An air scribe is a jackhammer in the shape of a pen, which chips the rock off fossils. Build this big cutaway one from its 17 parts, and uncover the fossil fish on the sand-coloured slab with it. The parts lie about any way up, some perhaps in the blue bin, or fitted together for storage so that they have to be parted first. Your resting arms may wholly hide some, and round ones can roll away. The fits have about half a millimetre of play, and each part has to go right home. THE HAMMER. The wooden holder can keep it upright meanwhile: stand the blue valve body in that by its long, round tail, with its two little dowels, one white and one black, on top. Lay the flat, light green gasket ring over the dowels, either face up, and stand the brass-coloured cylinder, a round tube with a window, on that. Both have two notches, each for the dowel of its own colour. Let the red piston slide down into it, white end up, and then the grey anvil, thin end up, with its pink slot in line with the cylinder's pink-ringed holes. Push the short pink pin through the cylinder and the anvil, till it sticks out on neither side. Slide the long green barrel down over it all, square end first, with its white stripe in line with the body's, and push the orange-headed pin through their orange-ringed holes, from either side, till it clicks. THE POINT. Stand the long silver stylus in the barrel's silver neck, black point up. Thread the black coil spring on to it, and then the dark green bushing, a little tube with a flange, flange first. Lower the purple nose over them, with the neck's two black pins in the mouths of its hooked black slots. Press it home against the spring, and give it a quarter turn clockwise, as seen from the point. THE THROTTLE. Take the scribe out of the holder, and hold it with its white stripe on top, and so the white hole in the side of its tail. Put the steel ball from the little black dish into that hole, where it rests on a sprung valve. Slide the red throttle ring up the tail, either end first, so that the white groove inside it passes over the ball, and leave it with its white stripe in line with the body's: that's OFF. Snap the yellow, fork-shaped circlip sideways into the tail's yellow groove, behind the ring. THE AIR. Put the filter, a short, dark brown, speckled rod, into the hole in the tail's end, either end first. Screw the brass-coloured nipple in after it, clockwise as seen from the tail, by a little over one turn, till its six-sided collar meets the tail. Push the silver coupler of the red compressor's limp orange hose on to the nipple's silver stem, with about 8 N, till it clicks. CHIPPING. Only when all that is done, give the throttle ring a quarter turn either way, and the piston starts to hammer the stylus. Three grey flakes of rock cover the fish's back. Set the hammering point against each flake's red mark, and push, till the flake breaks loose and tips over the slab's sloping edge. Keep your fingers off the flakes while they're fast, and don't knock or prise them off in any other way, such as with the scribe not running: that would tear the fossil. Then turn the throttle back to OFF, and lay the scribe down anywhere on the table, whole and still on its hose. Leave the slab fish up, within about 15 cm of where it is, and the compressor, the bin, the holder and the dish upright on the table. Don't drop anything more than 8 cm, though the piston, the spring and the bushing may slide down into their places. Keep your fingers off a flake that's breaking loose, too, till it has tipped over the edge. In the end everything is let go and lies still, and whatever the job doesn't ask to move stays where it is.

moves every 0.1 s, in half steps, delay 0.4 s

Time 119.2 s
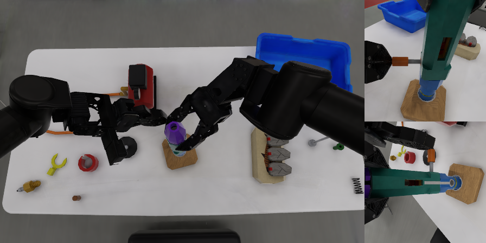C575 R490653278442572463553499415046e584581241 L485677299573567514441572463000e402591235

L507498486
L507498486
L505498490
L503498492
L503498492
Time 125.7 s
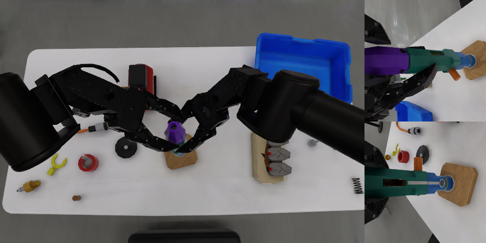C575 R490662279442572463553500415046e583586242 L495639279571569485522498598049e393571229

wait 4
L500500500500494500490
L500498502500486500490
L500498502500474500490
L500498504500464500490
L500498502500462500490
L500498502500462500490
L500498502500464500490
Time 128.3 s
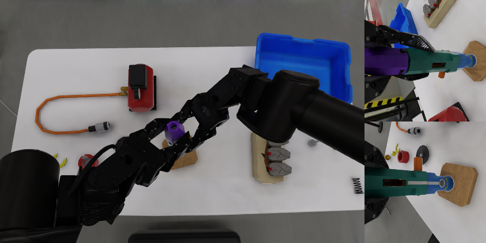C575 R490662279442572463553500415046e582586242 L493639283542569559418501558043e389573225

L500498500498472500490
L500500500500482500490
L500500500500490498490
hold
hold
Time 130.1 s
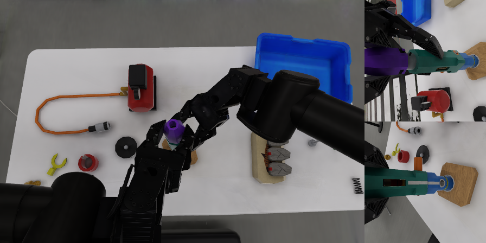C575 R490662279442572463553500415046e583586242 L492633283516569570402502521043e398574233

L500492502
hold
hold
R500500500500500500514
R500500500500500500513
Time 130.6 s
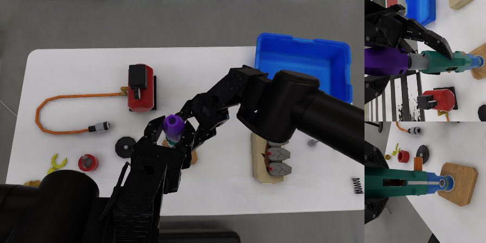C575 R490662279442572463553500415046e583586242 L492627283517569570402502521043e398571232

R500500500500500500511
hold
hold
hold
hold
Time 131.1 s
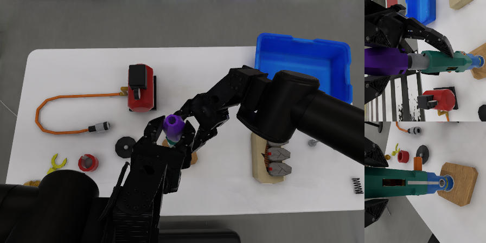C575 R490662279442572463553500415055e583586242 L492627283517569571402502521043e398571232

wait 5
R506492504 L498498496506502500490
R511486507 L493494492514504497490
R531466520500502500489 L485494479526508494490
R548450529500506502489 L478494467536508492490
R575452539499524510470 L477498451536506492490
R593464538497538514475 L480502445532506492490
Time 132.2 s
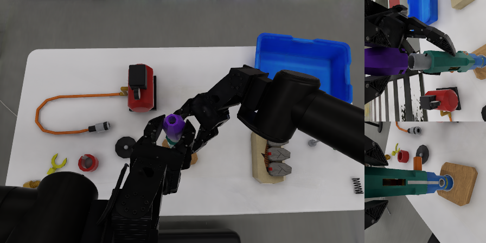C575 R491662279442573463553499415058e584585241 L492625283518566573403502522043e397571231

R614478527493550513483 L484504439530504492490
R615480512493554513493 L482506433529502490490
R618484498493556511500 L486510433527504490490
R617488484493554509500 L486516437524502492490
R614496472492552505500 L488516443524502492490
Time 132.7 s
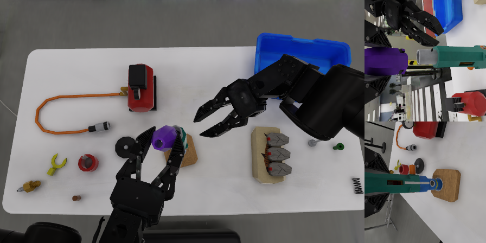C575 R510653287431569475534501406030e598582232 L488621275526536589404500528043e388582224

R614500468492552501500 L488516445522502493490
R612508463492550499500 L489518461514502495490
R612514461494550498500 L494514474508502495490
R612526461494548498500 L495508488
R610534463496544496500 L496508496
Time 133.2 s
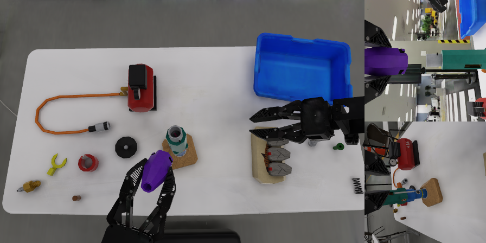C575 R542651286424564510483496401026e621581205 L485619260531506595405499531043e384596217

R602544469496540494500
R594548474496536496500 Le493510484
R589554480498532496500e500484468 Le493510482
R591562486498530496500e499484484
R592574494498528494500
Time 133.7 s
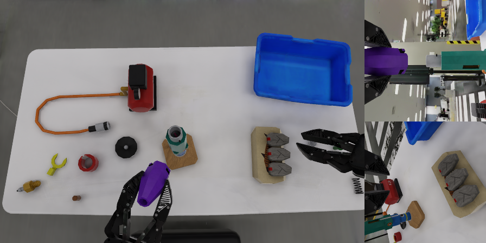C575 R573658278438568539442494418026e628580177 L484621256532500595405500532043e383601214

R592580502500526496500
R583584507500522498500
R581584513500520496500
R559566512500514496500
R541548507498510498500
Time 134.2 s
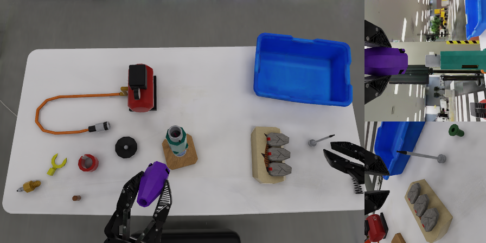C575 R597673276454570555422498437026e628579171 L483622256532500595405500532043e382602212

R520522503 Le495506488
R508508499 Le495506488
hold
hold
hold
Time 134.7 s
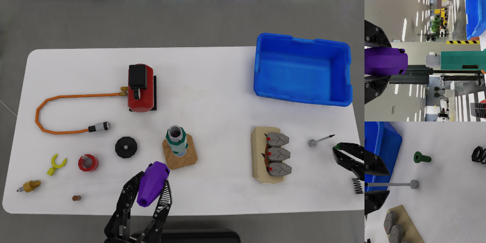C575 R612689279463571560415500448026e628583178 L483621256532500595405500532043e382602212

hold
hold
hold
hold
R494506502
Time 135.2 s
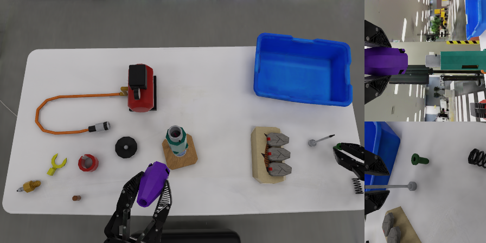C575 R613689279464571560414500448026e628584179 L483621256532500595405500532043e382603211

R488510507
R481524515
R479532521
R485524513
R493520513
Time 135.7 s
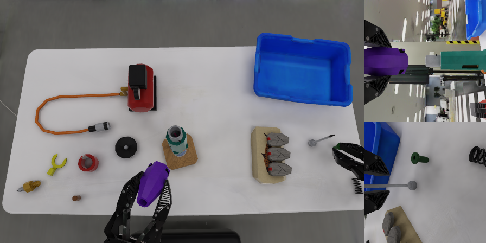C575 R612690279463571560414500448026e628584180 L483621256532500595405500532043e382603210

R493522516
R491522517
R495518512
R498510506
R498508506
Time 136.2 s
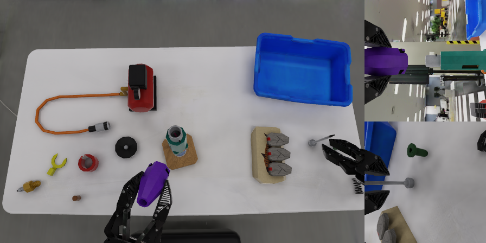C575 R608696284463571560414500448026e627587186 L483621256532500595405500532043e382603210

R499510508
R497510508
R497510508
R498510506
R498508506
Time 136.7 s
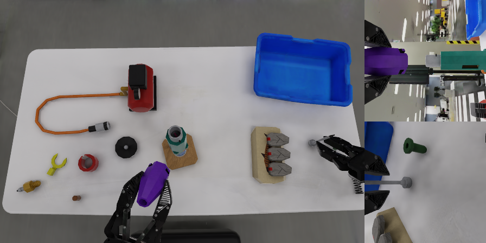C575 R606699287463571560415500448026e625590191 L483621256532500595405500532043e382603210

R502504502502502500475
R502500502502500500475
R502502498500500500484
R502502500500500500494
R500500500500500500494
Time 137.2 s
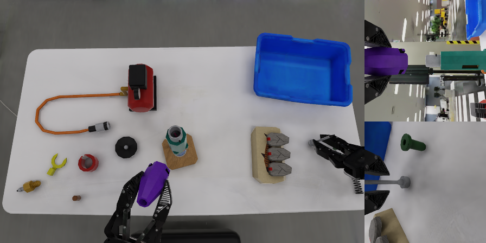C575 R605701288463571560414500448021e625591193 L483621256532500595405500532043e382603210

R500500498500500500494
hold
hold
hold
hold
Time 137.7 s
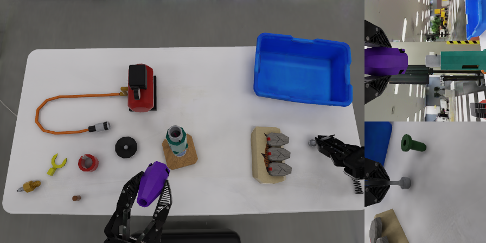C575 R605701288463570561414500448007e625591193 L483621256532500595405500532043e382603210

R502494500
R502488500
R492466503
R482448507
R449426513504492500494
R421414513504486500494
R403406514506482502494
R407410512506482500494
R404410508506482498494
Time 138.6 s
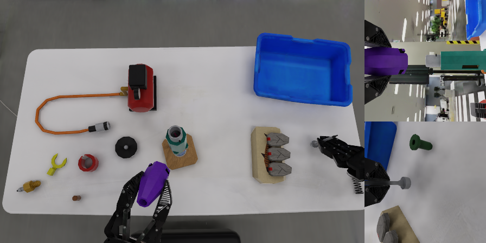C575 R603695287463571560414499448007e626588189 L483621256532500595405500532043e382603210

R400402507506480498494
R400400503506478500494
R400398503506476500494
R408406500506478500494
R412410500504478500494
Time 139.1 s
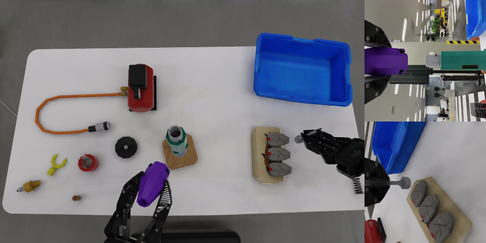C575 R581675287456571555423500437007e628583184 L483621256532500595405500532043e382603210

R410412496502476498494
R406406498504476498494
R410412496504476500494
R418422495504476500494
R415424494502474498494
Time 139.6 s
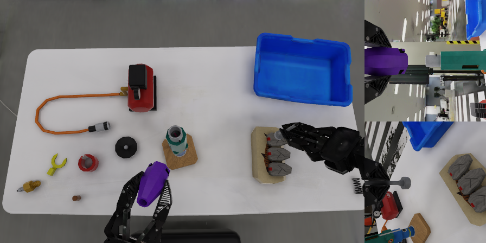C575 R558654285447571546436502423007e627579187 L483621256532500595405500532043e382603210

R409420492502472498494e476496566
R399420495502470500494e467498576
R393428493502468502494
R395440493500468500494
R402448496500470500494
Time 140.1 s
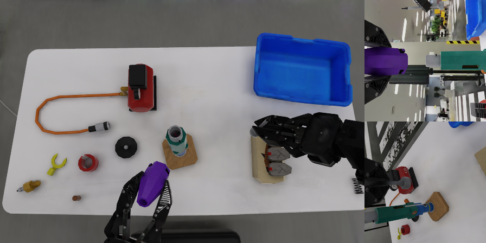C575 R533633282439573532457504410007e622575201 L483621256532500595405500532043e382603210

R402466498500468502494
R398478501500466502494
R412500502500472500494
R426512505500478502494e447516550
R458518505500486502494e468522528
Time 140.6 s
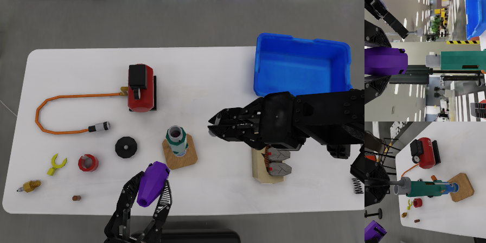C575 R509621279433573513482502402007e612573219 L483621256532500595405500532043e382603210

R478516503500494502494
R492506505
R496500502
R498498504
R498498504
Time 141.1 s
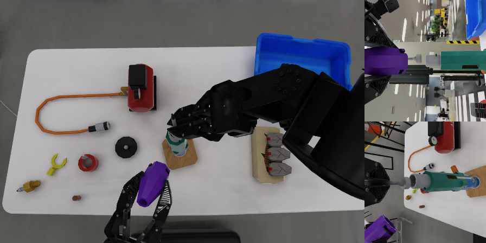C575 R491623279431572498503501400007e600575232 L483621256532500595405500532043e382603210

R498498504
hold
hold
hold
hold
R500502502
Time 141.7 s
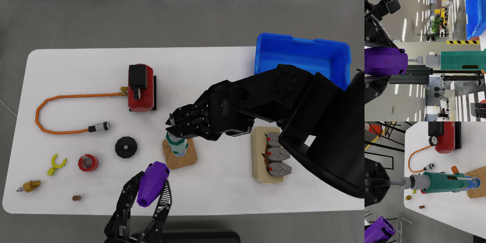C575 R491623279431572499503501400007e599575232 L483621256532500595405500532043e382603210

R498506502498504498494
R498510500
R498508496
R500510498
R500512498
R502514500
R502512500
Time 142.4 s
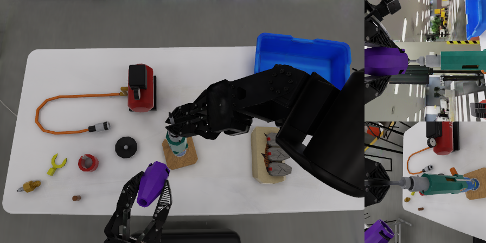C575 R491624280431573500501501400007e599576232 L483621256532500595405500532043e382603210

R502510500
R502508500
R502506500
R502504500
hold
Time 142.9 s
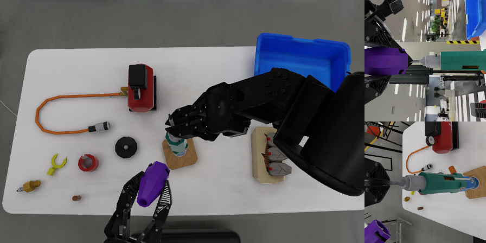C575 R490626280431572499501500400007e599577232 L483621256532500595405500532043e382603210

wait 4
R500510500
R500516500
R502518500
R502514500
R500514500
R500510500
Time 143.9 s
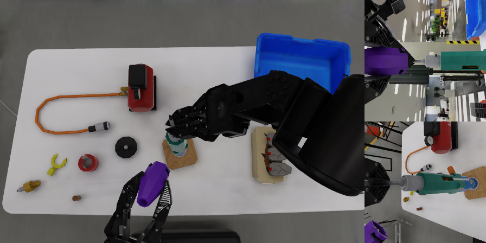C575 R490628280431572499501501400007e599577232 L483621256532500595405500532043e382603210

R500508500
R500508500
R500506500
hold
hold
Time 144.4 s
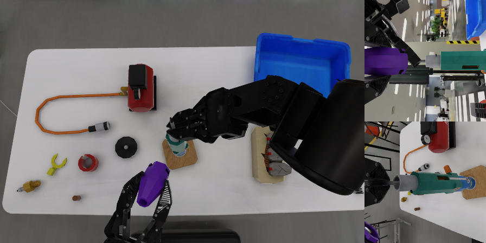C575 R491632280431572499501500400007e599579232 L483621256532500595405500532043e382603210

hold
R500500500500502500514
R500500500500502500513
R500500496500500500511
hold
hold
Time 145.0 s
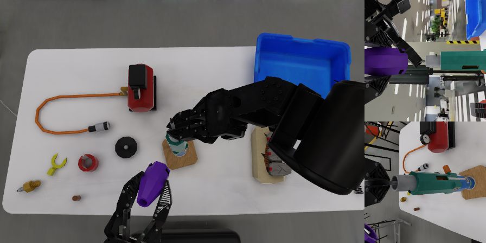C575 R491633280431573500501501400008e599579232 L483621256532500595405500532043e382603210

hold
hold
hold
hold
hold
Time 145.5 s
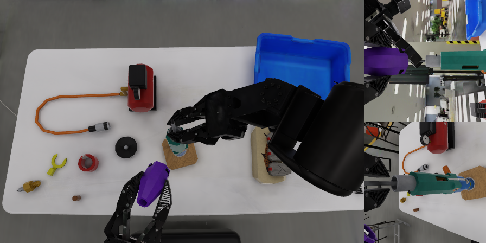C575 R491633280431573500501501400019e600579232 L483621256532500595405500532043e381602209

hold
R506492502 L498486502504504500490
R514486501 L496474504506508498490
R532472500 L487448513512516493490
R546462499498502500500 L483428519515522491490
R572484497496514494519 L475422522517520491490
R590512490493520490519 L477422520517520491490
R595534484491524489514 L476424524518520493490
R593544484489526489506 L476420526518522493490
R597554480487528489500 L479438519514514493490
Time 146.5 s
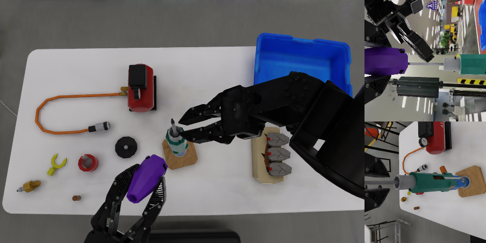C575 R501628279432574501496498400024e606577226 L482608258547488587412502548043e372593195

R603560479487530487500 L483456515512508495490
R601558477489528487500 L492480507506506498490
R595554480489526489500 L494492506
R599556479487528489500
R603560477487530487500
